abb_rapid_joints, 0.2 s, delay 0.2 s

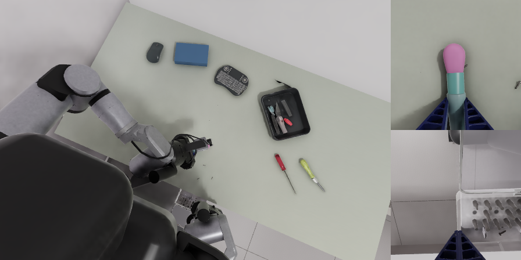R joints 33 -44 32 -134 -7 70 130, 53 -241 -41, 0 0 -100, 0 100 0, 2. L joints -73 17 -100 -107 27 65 13, 237 -111 18, 32 -36 -88, -77 -64 -1, 18. Camera 185 -142 885, 15 7 -99, 39 -92 0
T_ROB_R: MoveAbsJ [32.8,-44.1,31.8,-133.6,-6.8,70.0,129.9], vmax, fine, tool0;
T_ROB_R: g_MoveTo 1.8;
T_ROB_L: MoveAbsJ [-73.4,17.4,-99.5,-107.0,26.6,65.3,13.1], vmax, fine, tool0;
T_ROB_L: g_MoveTo 18.2;

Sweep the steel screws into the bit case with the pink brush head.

T_ROB_R: g_MoveTo 0.0;
T_ROB_L: MoveAbsJ [-74.9,19.0,-100.6,-107.0,28.2,59.1,18.8], vmax, fine, tool0;
T_ROB_L: g_MoveTo 0.0;
